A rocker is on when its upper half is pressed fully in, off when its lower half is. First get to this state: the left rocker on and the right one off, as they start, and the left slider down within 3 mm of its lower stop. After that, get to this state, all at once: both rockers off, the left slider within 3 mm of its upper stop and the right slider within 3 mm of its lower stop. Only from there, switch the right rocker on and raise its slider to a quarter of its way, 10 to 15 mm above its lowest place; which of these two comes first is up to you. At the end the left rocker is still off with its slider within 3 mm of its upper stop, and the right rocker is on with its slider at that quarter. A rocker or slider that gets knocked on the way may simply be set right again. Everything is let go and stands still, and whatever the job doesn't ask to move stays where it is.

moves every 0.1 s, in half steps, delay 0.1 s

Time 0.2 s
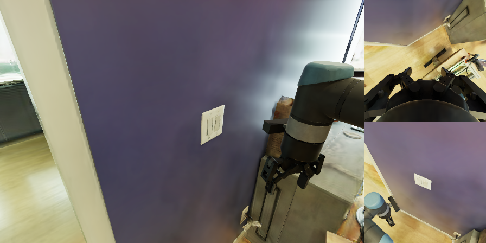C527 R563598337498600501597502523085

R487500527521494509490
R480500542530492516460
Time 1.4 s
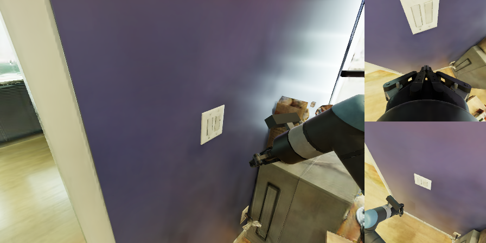C527 R550596363463574556589511544001

R450492605582478542500
R454494599580478540499
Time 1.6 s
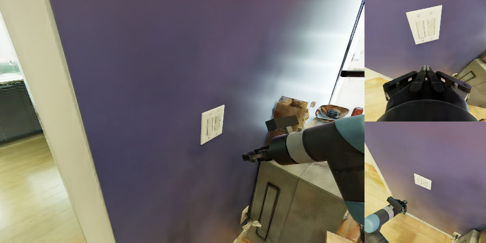C527 R545595372452556567585511551001

R455494594577478539499
R458496587574480536499
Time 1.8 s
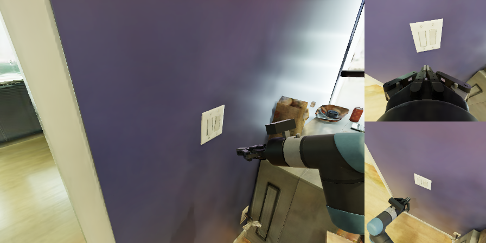C527 R543594376447546572583510555001

R462496581568482534499
R466500568560484529499
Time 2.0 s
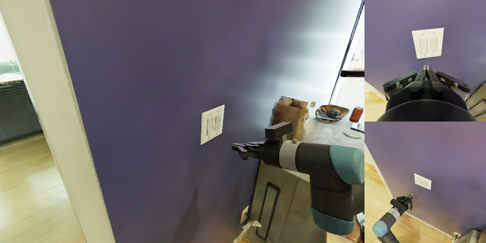C527 R541593382441531575580508560001

R473502557552486525499
R480504542539490517499
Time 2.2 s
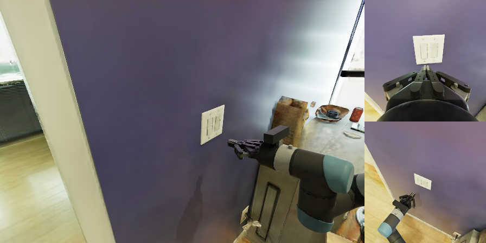C527 R538593387437516576577505563001

R486504531528492513499
R491504521516496509499
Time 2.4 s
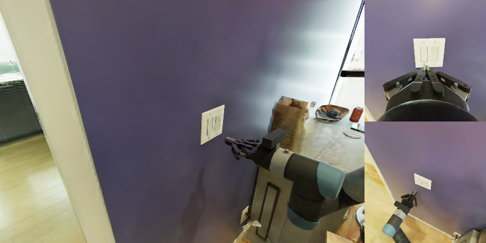C527 R537592390434505575575501566001

R496504512508498505499
R498504507
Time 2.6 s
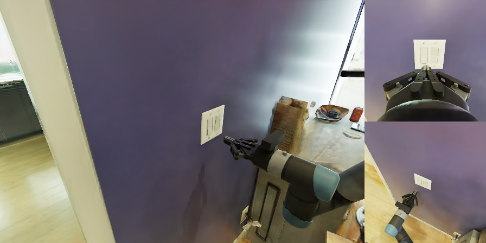C527 R536593391434502575575500566001

R499504503
hold
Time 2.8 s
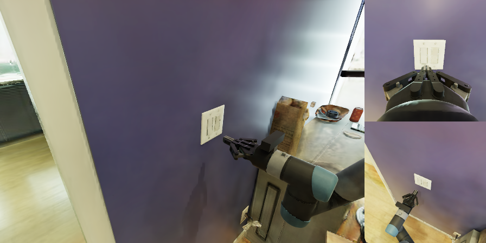C527 R536593391434500575575500566001

hold
hold
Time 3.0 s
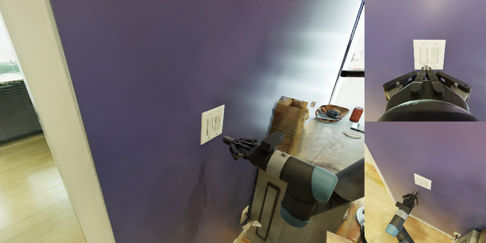C527 R536593391434500575575500566001

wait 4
R500492504500496500499
R497484510500492500499
R493466520500492500499
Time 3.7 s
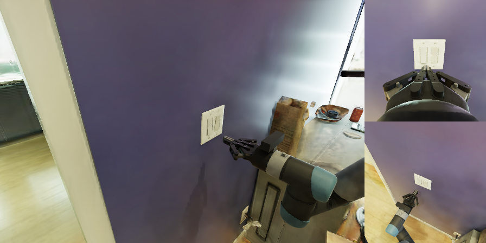C527 R536593392433500574574501567001

R489450532
R482438543
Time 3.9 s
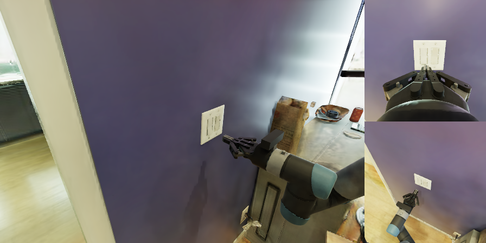C527 R535591393432501573573501568001

R479430551
R473436553
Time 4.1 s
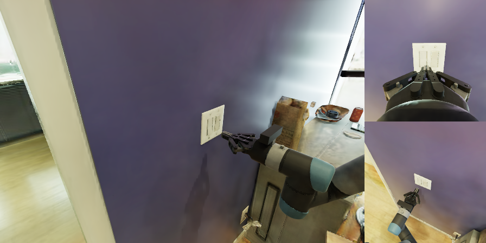C527 R534588395431501573573501569001

R470444552
R470460544
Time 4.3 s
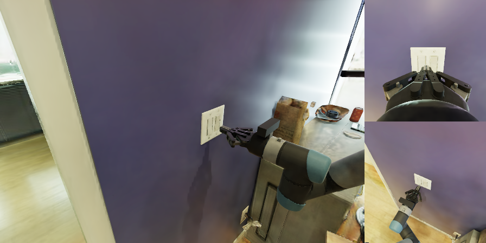C527 R533585398431501573573501569001

R470472539
R475484529
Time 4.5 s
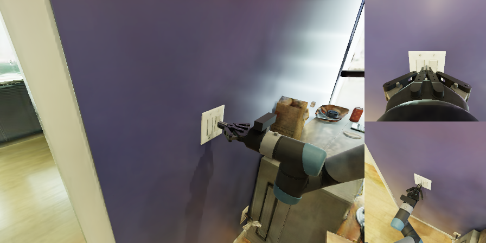C527 R531581402431500573573501569001

R480492520
R488496513
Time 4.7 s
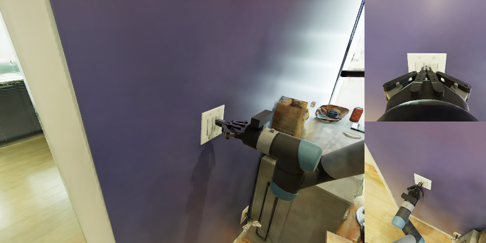C527 R530581403431500573573501569001

R492498507
R495498504
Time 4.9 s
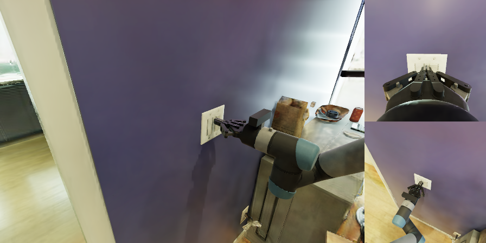C527 R529581404431500573573501569001

hold
hold
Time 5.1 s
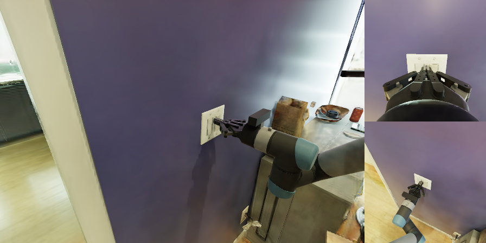C527 R528580404431500573573501569001

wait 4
R500504500
R500506500
R500512500
R500514500
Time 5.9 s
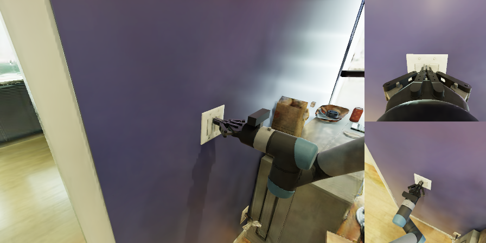C527 R528581404431500572572501569001

R500520500
R502524499
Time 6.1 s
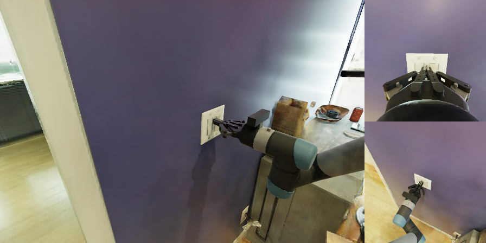C527 R528581404431500572572501569001

R501528497
R501530497
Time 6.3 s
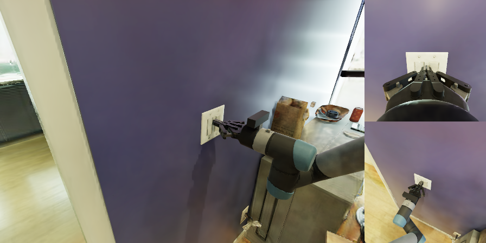C527 R528582405431500572572501569001

R501530497
R501530497
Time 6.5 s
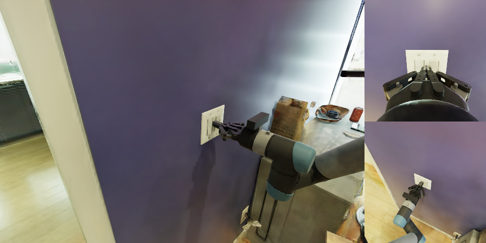C527 R528584405431500572572501569001

R501524497
R501518497
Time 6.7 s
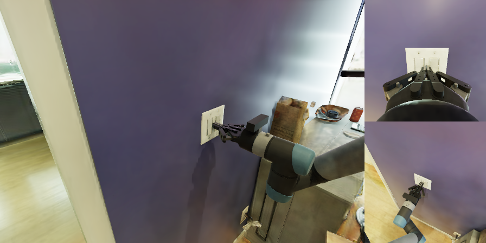C527 R528586405431500572572501569001

R501512497
R501508497
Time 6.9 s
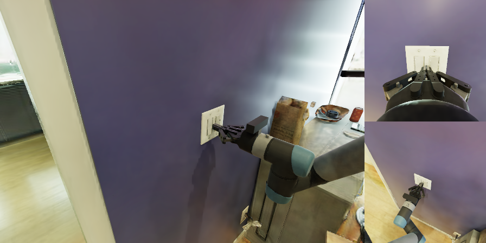C527 R528587405431500572572501569001

R501504497
hold
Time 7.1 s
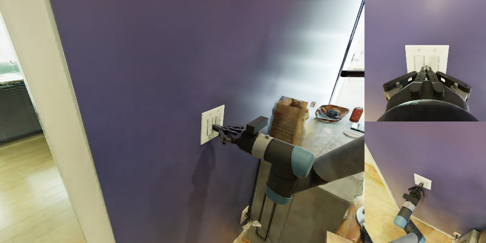C527 R528587404431500572572501569001

R506502493
R511500489
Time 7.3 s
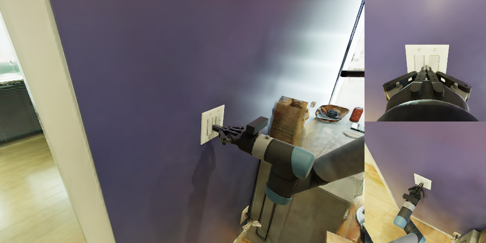C527 R528588404431500572572501569001

R511508489
R509516490
